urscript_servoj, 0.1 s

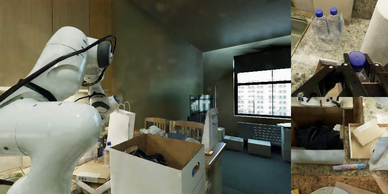R joints 35 30 10 -103 71 139 68, 449 588 286, -17 77 -61, 98 20 -2, 28. Camera -106 -354 514, 80 59 0, 59 -80 -1
servoj([0.6026, 0.5175, 0.1775, -1.8029, 1.2400, 2.4173, 1.1832])
rq_move(174)

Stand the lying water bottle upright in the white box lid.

servoj([0.5877, 0.6617, 0.2223, -1.7150, 1.3620, 2.4494, 1.0347])
rq_move(255)
